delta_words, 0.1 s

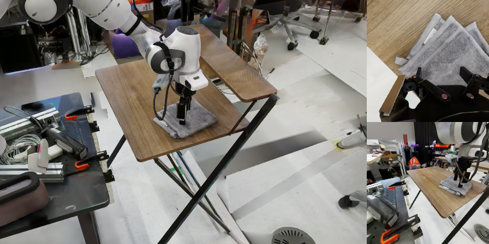R 7 833 1030, -2 100 -2, 21 2 98, 88. Camera 863, 0 64 77, 100 0 0

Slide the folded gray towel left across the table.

R right 7 down 15 away 3 tipaway 1 ccw 1 tipright 1
